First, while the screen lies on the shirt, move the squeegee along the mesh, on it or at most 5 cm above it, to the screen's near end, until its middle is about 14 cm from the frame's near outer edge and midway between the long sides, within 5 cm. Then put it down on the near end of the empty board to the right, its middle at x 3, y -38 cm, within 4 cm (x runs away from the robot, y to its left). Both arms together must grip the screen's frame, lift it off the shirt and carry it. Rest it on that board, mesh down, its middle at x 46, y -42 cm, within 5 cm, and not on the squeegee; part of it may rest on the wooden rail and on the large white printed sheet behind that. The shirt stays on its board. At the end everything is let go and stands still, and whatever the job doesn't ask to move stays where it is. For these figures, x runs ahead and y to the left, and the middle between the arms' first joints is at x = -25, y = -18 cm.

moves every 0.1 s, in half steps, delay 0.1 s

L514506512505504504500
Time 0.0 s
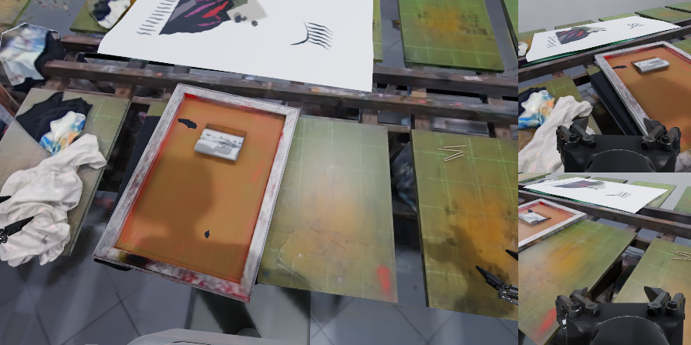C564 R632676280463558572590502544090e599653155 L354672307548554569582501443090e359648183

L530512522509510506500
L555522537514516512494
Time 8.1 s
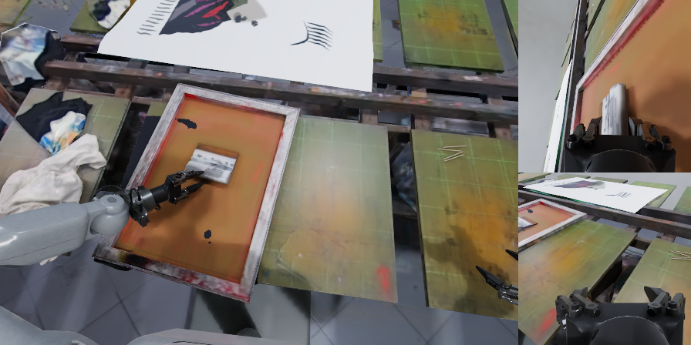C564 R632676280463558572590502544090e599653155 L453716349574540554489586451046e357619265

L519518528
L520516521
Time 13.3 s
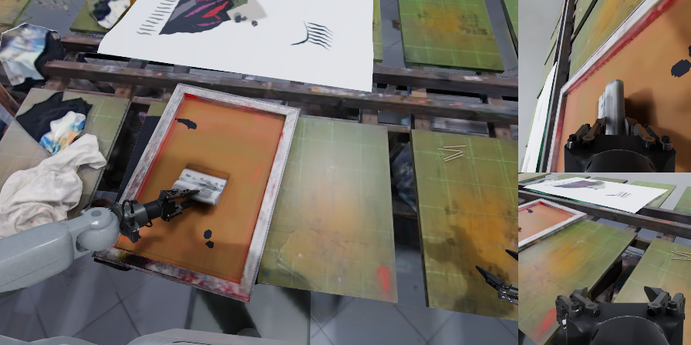C564 R632676280463558572590502544090e599653155 L449712328571551548485578439031e347625238

L491480435491500501490
L490478438491500501490
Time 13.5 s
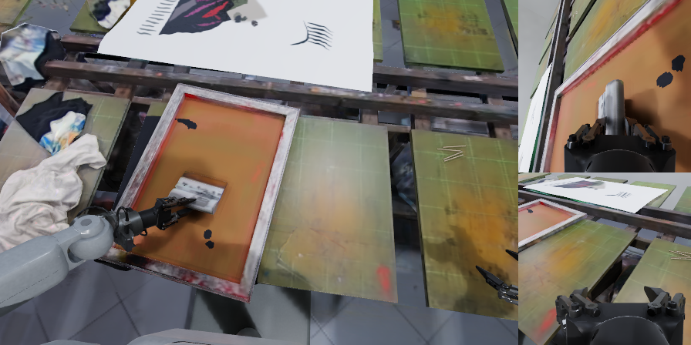C564 R632676280463558572590502544090e599653155 L447712320571554545484575436031e346630226

L489476439493498500490
L486478427491498501490
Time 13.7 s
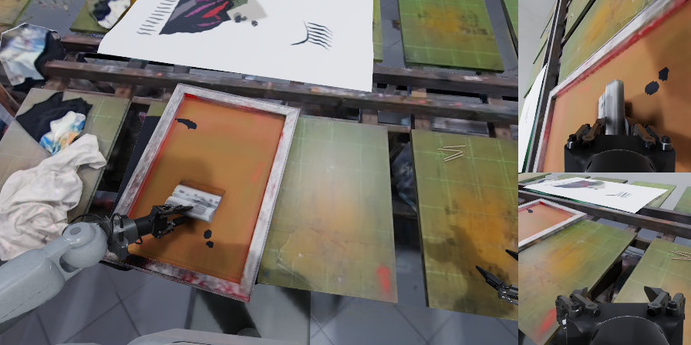C564 R632676280463558572590502544090e599653155 L446710314570556544484573433031e347636214

L482482413488500503490
L483484419489500502490
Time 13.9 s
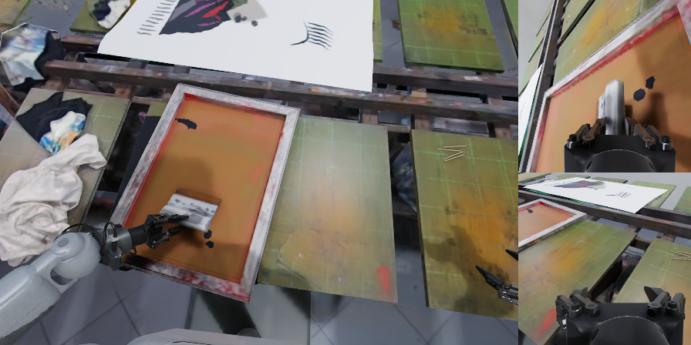C564 R632676280463558572590502544090e599653155 L443709305569559541483569429031e350640202

L485488429494500501490
L488494446496500500490
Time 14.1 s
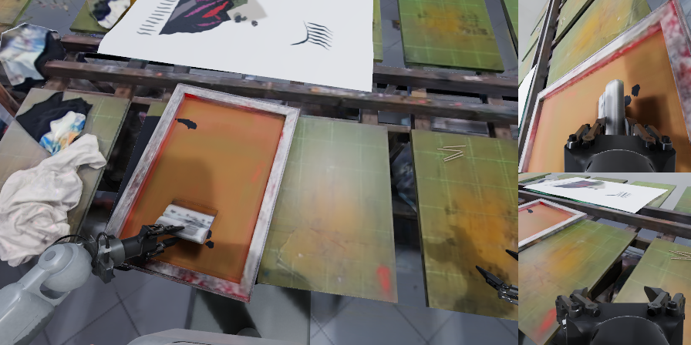C564 R632676280463558572590502544090e599653155 L441708298569561539483567427031e353641192

L492496460496500500490
L497496480
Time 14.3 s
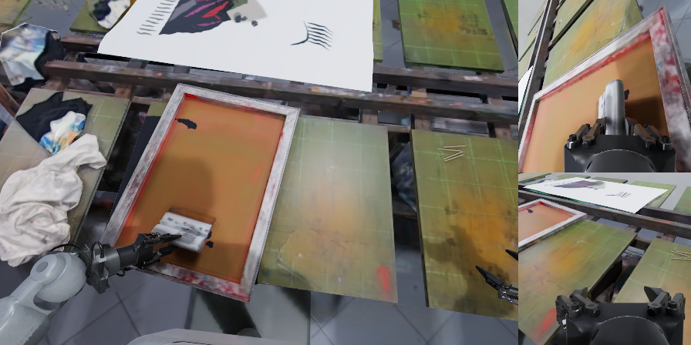C564 R632676280463558572590502544090e599653155 L440708293569562538483565426031e355641187

L501496495
L502496499
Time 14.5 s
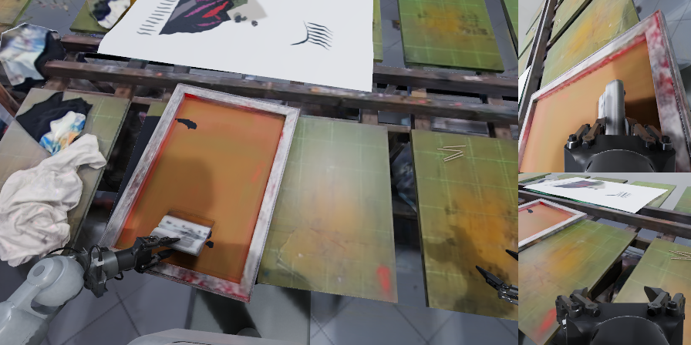C564 R632676280463558572590502544090e599653155 L440708293569562538482565426031e356641186

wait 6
L520492506500508500490
L538484512500516500490
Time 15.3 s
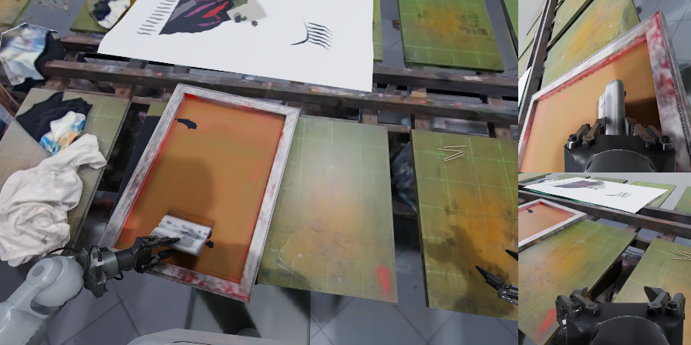C564 R632676280463558572590502544090e599653155 L442707293570562537481565426031e355641189

L560474522500526500490
L573470528499532503490
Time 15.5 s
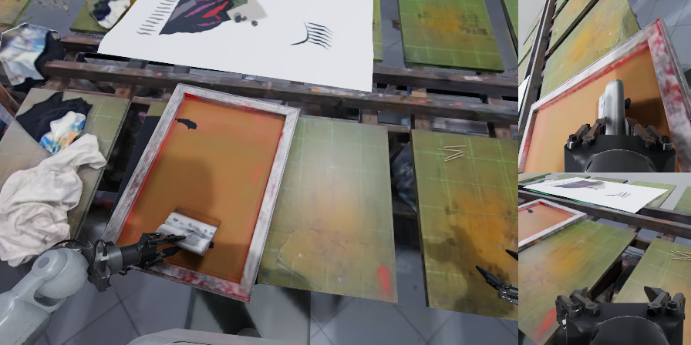C564 R632676280463558572590502544090e599653155 L448704295573561530475565428031e351639199

L584466531499538503490
L589468530499540503490
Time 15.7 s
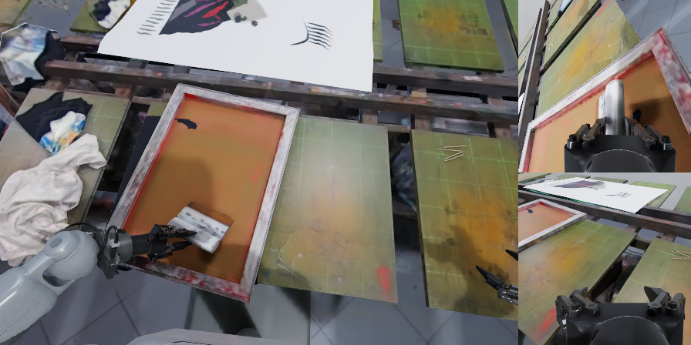C564 R632676280463558572590502544090e599653155 L457700297576562520465564432031e347634217

L591476519501540502490
L594484508503538501490
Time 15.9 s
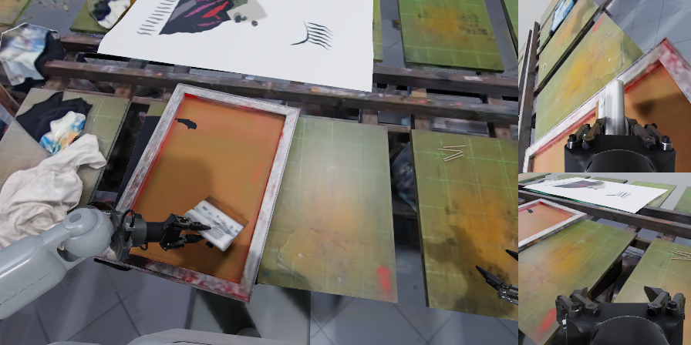C564 R632676280463558572590502544090e599653155 L467697300578562509456565438031e347625237

L594498489502536496490
L595504480504534495490
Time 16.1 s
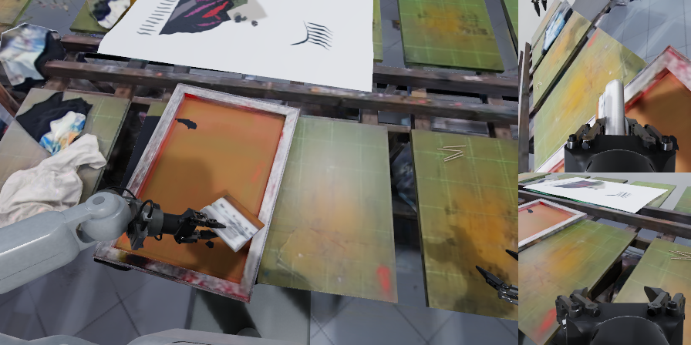C564 R632676280463558572590502544090e599653155 L477696299580560499449566445031e352618253

L594512466504532495490
L594512462505532492490
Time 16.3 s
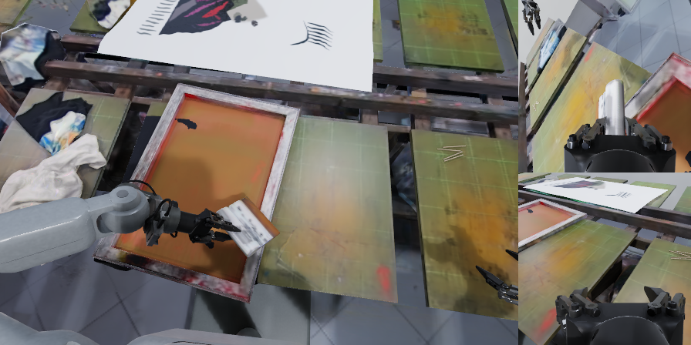C564 R632676280463558572590502544090e599653155 L487697296580559490444568452031e358614266

L593516457505532492490
L594516462505532492490
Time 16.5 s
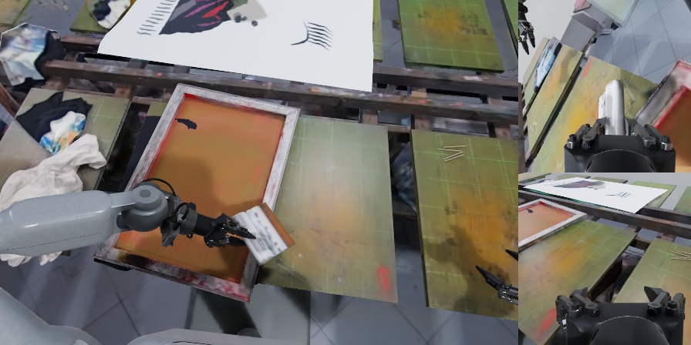C564 R632676280463558572590502544090e599653155 L497698291580557482441570460031e365613277

L595514461505532492490
L598514464505532492490
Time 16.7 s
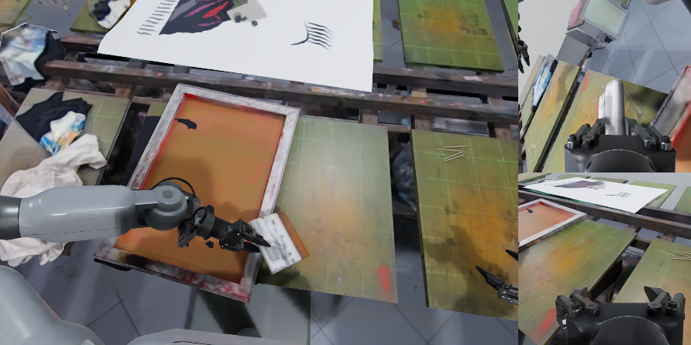C564 R632676280463558572590502544090e599653155 L507700287579555473439572468031e374614287

L596516465505532492490
L596520470505532492490
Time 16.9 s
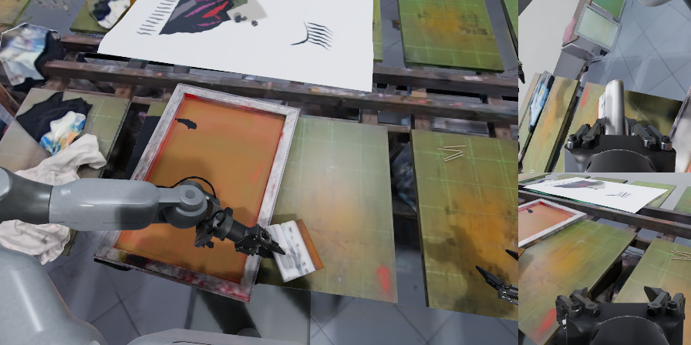C564 R632676280463558572590502544090e599653155 L517701283577553464437574476031e385616295

L579534480504524488490
L565546488506514482490
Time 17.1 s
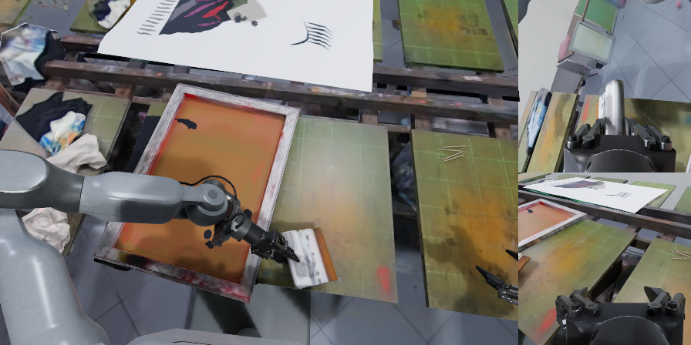C564 R632676280463558572590502544090e599653155 L526704280575551457439577484031e393620301

L545564496503508482490
L538568498502506480490
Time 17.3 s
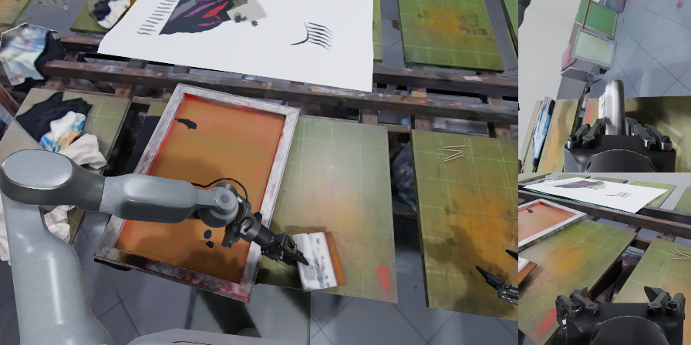C564 R632676280463558572590502544090e599653155 L531710278577546455444582488031e398627303

L527558507502504485490
L519542505503502489490e534524510
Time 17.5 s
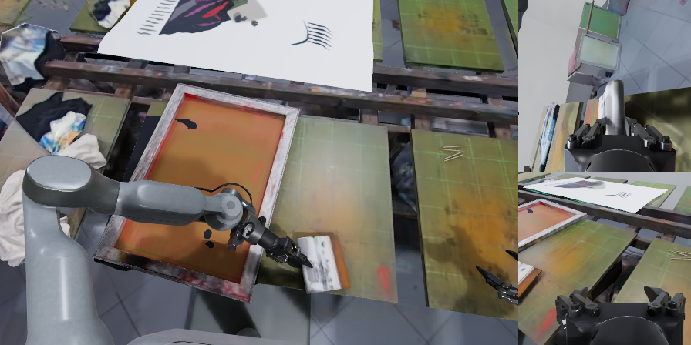C564 R632676280463558572590502544090e599653155 L533716278578542454448585489031e401633304

L513518506501500495516e525498510
L502510503500500500516
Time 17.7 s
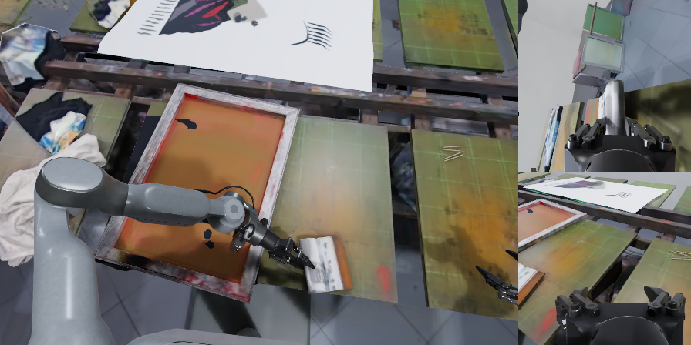C564 R632676280463558572590502544090e599653155 L535718279579540454450586490032e403635305

L500502504500500500514
L500500504502500499505
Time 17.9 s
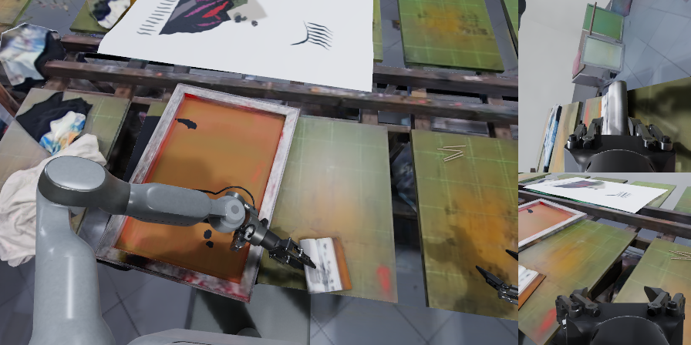C564 R632676280463558572590502544090e599653155 L535718279579540454451586490045e403634305

hold
hold
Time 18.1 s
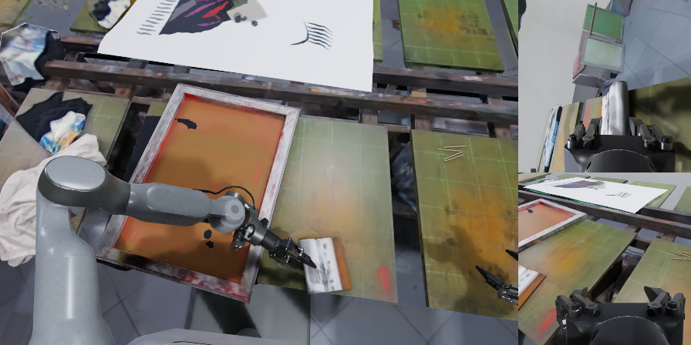C564 R632676280463558572590502544090e599653155 L535718279579540454451586490046e403634305

hold
hold
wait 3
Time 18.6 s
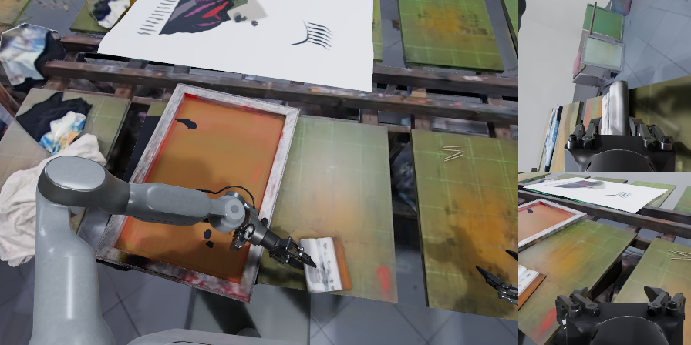C564 R632676280463558572590502544090e599653155 L535718279580540454451587490046e403634305

hold
R497502507 L484488508
R493502511 L466474518
R483504527497502499500e505470492 L455444525496492500500
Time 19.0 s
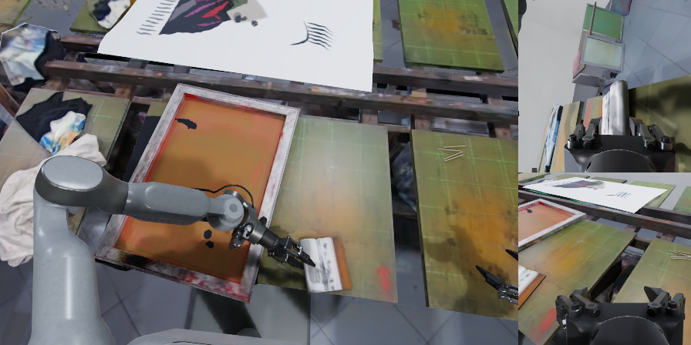C564 R631676281463558572590502544090e600652155 L532716281580540455451587490046e400632304

R476506538497504499500e508460490 L453422526488484500500e434438472
R464516548495504499500 L444408532483474499500e417436457
